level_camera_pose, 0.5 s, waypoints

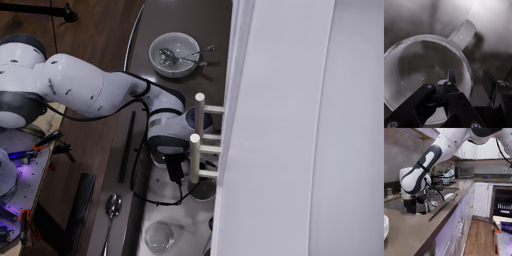R 18 1257 537, 0 100 0, -26 0 96, 40. Camera 1135, 0 87 48, 100 0 0
R505814384500600500474500596040

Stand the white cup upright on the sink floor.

R504814384499600500474500596000
